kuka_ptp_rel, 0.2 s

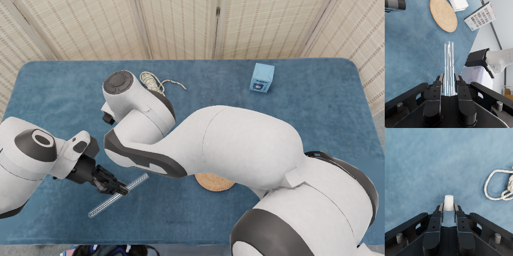R joints 14 45 30 -93 -27 131 -56, 524 194 72, -1 2 -100, 91 -40 -2, 18. L joints 7 5 11 -146 -41 112 43, 342 221 129, -24 -70 -68, -56 -47 68, 19. Camera 226 0 867, 40 4 -92, 7 -100 -1

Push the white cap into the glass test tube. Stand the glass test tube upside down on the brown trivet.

R: PTP_REL {A1 -3.62, A2 -2.66, A3 2.63, A4 -4.80, A5 -0.85, A6 2.74, A7 -7.23}
R: GRIP(0.0)
L: PTP_REL {A1 -0.06, A2 0.06, A3 -0.09, A4 -0.09, A5 -0.15, A6 0.11, A7 -0.08}
L: GRIP(0.2)
